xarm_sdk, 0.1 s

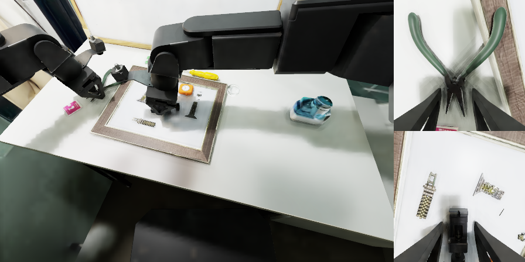R 505 120 23, 0 26 -97, 100 0 0, 42. L 563 311 13, 17 -13 -98, -61 -79 0, 40. Base. Camera 216 25 393, 49 0 -87, -1 -100 0
right.set_servo_cartesian([505.2, 120.0, 23.0, 179.8, -15.0, 90.2])
right.set_gripper_position(359)
left.set_servo_cartesian([562.7, 310.8, 13.0, 179.9, -12.5, -37.5])
left.set_gripper_position(339)
base.move(0.0, 0.0, 0.0)

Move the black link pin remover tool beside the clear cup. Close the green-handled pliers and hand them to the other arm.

right.set_servo_cartesian([504.5, 120.0, 21.8, 179.8, -15.0, 90.2])
right.set_gripper_position(363)
left.set_servo_cartesian([561.7, 310.7, 10.0, 180.0, -12.2, -37.5])
left.set_gripper_position(337)
